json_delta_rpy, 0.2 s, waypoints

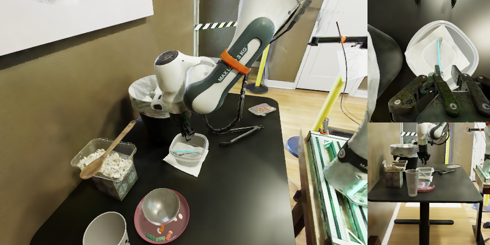R 570 42 151, -4 -21 -98, -79 61 -10, 28. Camera 345 556 642, 33 -73 -60, -92 -38 -4

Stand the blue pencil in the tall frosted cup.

{"arm": {"position": {"x": 10.1, "y": 4.1, "z": -4.8}, "rotation": {"roll": -4.0, "pitch": 1.0, "yaw": -1.1}}}
